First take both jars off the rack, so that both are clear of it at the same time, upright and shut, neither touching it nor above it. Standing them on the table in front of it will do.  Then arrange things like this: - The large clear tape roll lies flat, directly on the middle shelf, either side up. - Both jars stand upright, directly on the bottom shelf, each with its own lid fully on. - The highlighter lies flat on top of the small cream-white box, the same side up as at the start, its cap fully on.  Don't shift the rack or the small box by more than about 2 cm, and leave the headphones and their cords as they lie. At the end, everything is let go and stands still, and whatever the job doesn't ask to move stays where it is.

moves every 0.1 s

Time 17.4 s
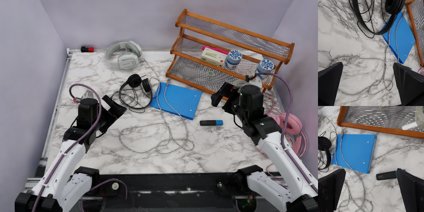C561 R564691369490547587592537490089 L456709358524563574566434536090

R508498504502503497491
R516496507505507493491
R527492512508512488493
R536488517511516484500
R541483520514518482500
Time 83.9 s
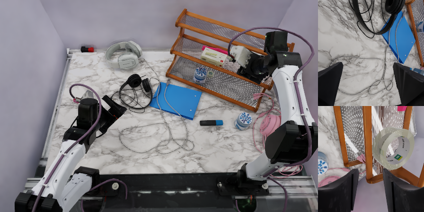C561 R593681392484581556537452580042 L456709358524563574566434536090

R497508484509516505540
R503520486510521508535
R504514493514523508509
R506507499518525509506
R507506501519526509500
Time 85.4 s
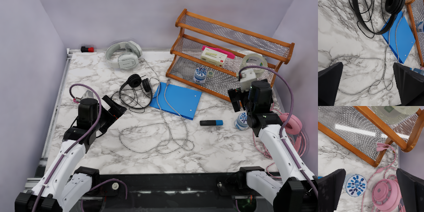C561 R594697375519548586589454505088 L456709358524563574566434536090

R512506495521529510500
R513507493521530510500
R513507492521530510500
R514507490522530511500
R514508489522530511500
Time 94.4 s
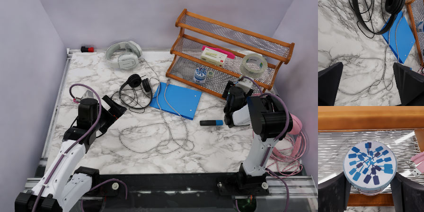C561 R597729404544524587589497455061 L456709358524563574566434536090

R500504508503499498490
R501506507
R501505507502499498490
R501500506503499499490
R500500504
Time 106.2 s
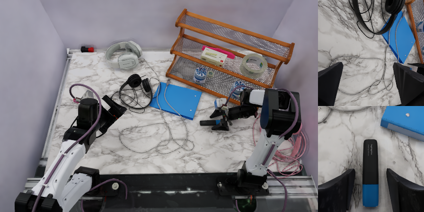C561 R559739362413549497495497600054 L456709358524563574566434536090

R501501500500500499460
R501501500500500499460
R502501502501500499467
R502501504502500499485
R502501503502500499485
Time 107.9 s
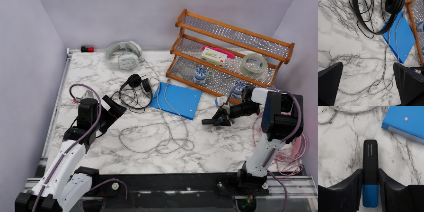C561 R561733361415552496493496600026 L456709358524563574566434536090

R496486501499502504490
R496491500499501504490
R496495500498501503490
R497498501
hold
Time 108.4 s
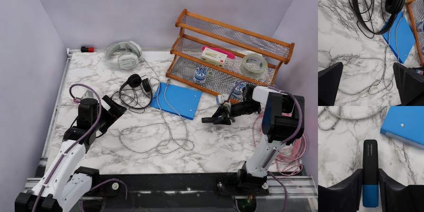C561 R560730361413550497494496600026 L456709358524563574566434536090

hold
R500502500
R501502500
R501502500
R501502500
R500502500
R500502500
R500502500
R500495509502505499490
R500488518504510498490
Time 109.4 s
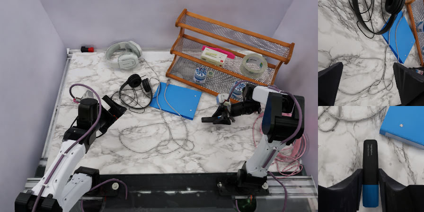C561 R560730362413550498496498600026 L456709358524563574566434536090

R499476530509516496490
R498464538513520494490
R497458540516522494490
R497458541516523493490
R500462542515525492490
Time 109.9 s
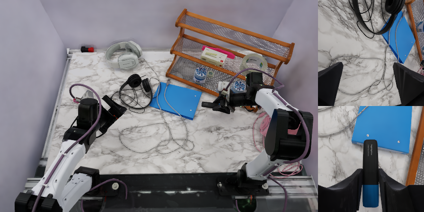C561 R558715374418552524517482597026 L456709358524563574566434536090

R502464544515526491490
R503463548516527491490
R505462550518528491490
R507460554519529491490
R509456557521530490490
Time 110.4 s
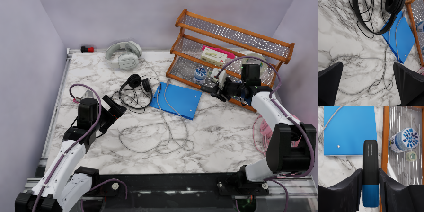C561 R556705387433555549537468587026 L456709358524563574566434536090

R511449561523530490490
R512442565526531491490
R512451553523525493490
R510458551520522494490
R507461551518521495490
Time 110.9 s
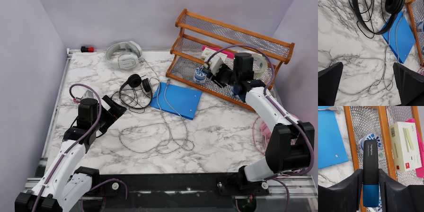C561 R557694403452551572551450570026 L456709358524563574566434536090

R504461554517516496490
R502461550517512498490
R503465542515508499490
R504470532513507500490
R506476528512506500490
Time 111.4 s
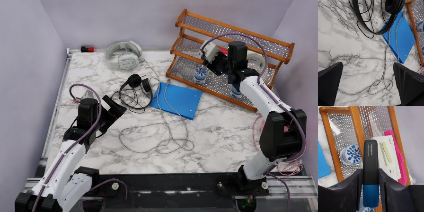C561 R556689415458547578554445563026 L456709358524563574566434536090

R507481525511506500490
R508484525510506499490
R509484525510506499490
R509482524510506499490
R510482523511506499490
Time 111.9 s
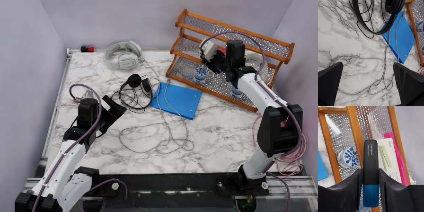C561 R555690418458548577554445563026 L456709358524563574566434536090

R511482523511506499490
R512482522511506499490
R512480521511506499490
R511477519511506500490
R510475518512506500490
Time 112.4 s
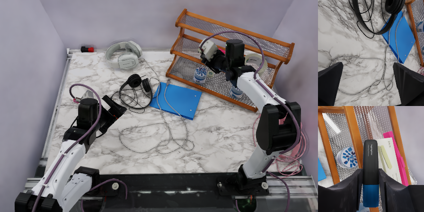C561 R556692420459548577555445563026 L456709358524563574566434536090

R509476517511506499490
R509477517511506499490
R508479515510505500490
R506484512509504500490
R504489508506502500490
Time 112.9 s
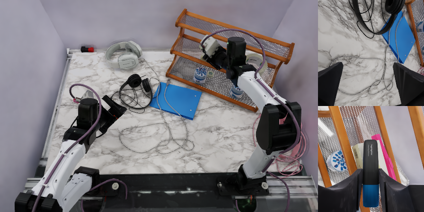C561 R558687423462542582557440557026 L456709358524563574566434536090

R502493505504501500490
R500498502
hold
R499502499
R499503498
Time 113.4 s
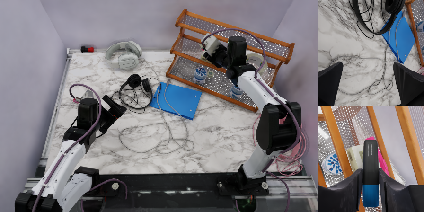C561 R558685425463540584557439554026 L456709358524563574566434536090

R499503498
R499503498
R499503498
R499503498
R499503498
R499503498
R500506502
R501508505
R501509508
R501509508
R501504508
R501499508
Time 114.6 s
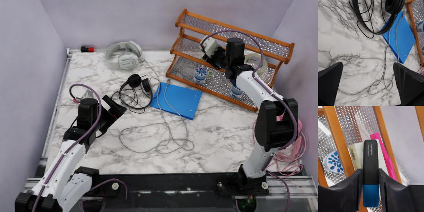C561 R559691426464543583557440556026 L456709358524563574566434536090

R501498509503499501490
R501498508503499501490
R500497506
R500497505
R500497504
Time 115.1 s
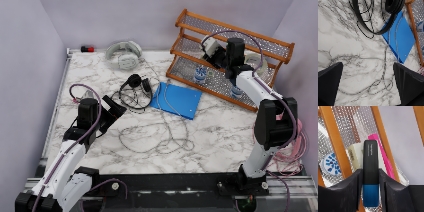C561 R559691427464542583558440555026 L456709358524563574566434536090

R500497503
R500497503
R500497503
R500497502
R499497502
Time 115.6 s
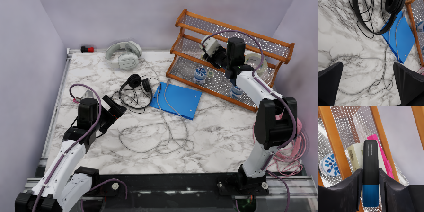C561 R559691428463541583558440555026 L456709358524563574566434536090

R499498501
R500498501
hold
hold
hold
R500499500500500500514
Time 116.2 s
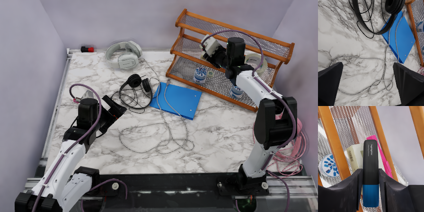C561 R559691428463540584557439555026 L456709358524563574566434536090

R500499500500500500513
R500499500500500500512
R499503498
R499504498
R499503498
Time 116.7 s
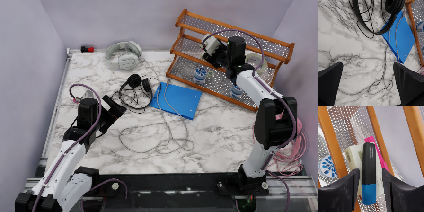C561 R560690429463539584558439554038 L456709358524563574566434536090

R499503498
R497500490
R495498483498500500500
R494494472
R495490461497501499500
R495486451498501499521
R496484447498502500522
R499490446498502500515
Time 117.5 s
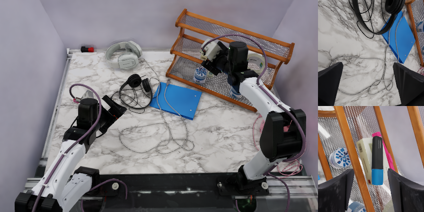C561 R558685416462540584556438555059 L456709358524563574566434536090

R501495449497503500500
R501500454496503500500
R501502459496503500500
R501503465496502500500
R502505469496502500500
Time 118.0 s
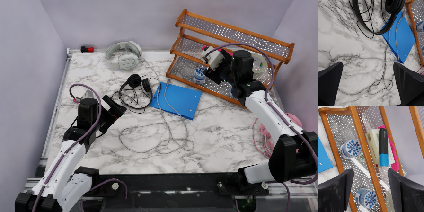C561 R558680402463539584557438554059 L456709358524563574566434536090

R501507478496502500500
R500507481496502500500
R499507482497502500500
R500506481497501500500
R500504481
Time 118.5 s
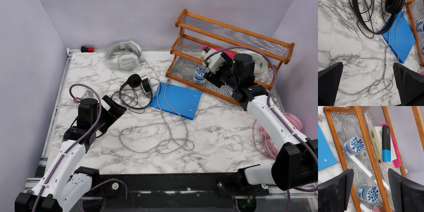C561 R558680398463540584557438554059 L456709358524563574566434536090

R500502483
R499503483498501501500
R499506484
R500508486
R501508489
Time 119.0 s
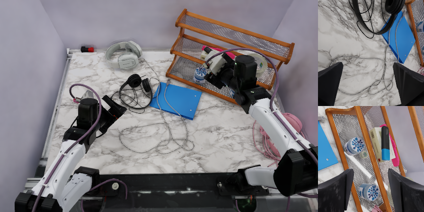C561 R557677395462538584557438554059 L456709358524563574566434536090

R500510490497501500500
R501510491497501500500
R500510491497501500500
R500507492
R500503495
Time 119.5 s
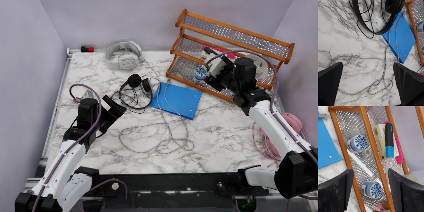C561 R557680393462540583557439555059 L456709358524563574566434536090

R501501498
hold
hold
hold
hold
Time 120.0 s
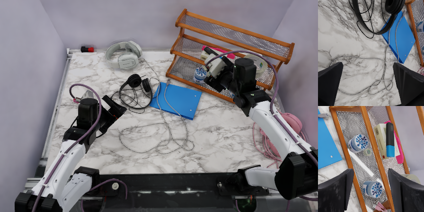C561 R557680393462540583557439555059 L456709358524563574566434536090

hold
hold
hold
hold
hold
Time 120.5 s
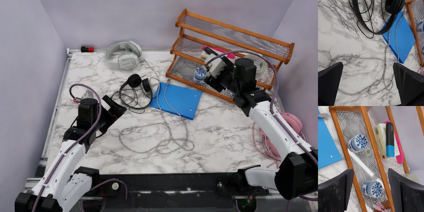C561 R557680393463540583557439555059 L456709358524563574566434536090

hold
hold
hold
hold
hold
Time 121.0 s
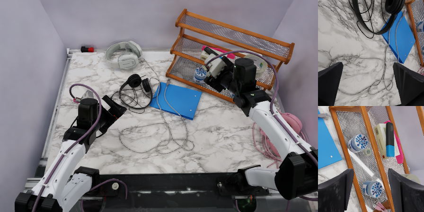C561 R557680393463540583557439555059 L456709358524563574566434536090

done
